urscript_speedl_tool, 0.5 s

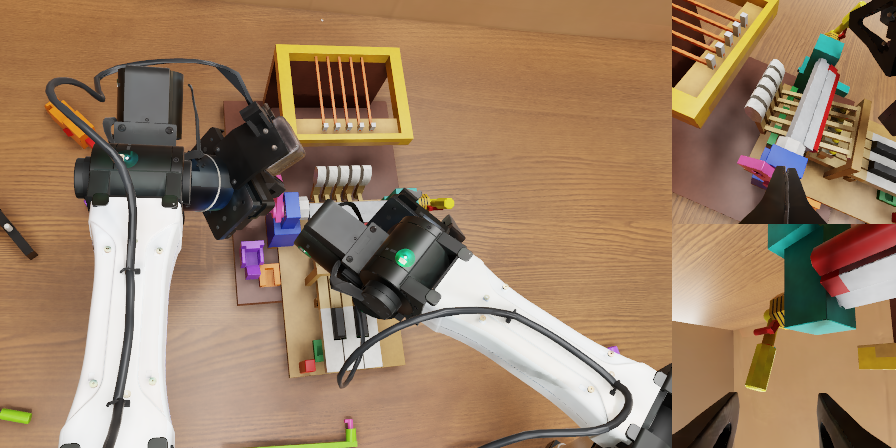R 273 657 223, 53 55 64, -77 1 63, 45. L 76 644 233, 74 62 25, 44 -18 -88, 0. Camera 860, 22 93 28, 97 -23 0

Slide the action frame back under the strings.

speedl(in_tool([-0.034, -0.082, 0.023, 0.16, 0.10, 0.37]), a=5) # right
rq_move(115) # right
speedl(in_tool([0.022, 0.038, -0.004, -0.03, -0.14, 0.00]), a=5) # left
rq_move(145) # left
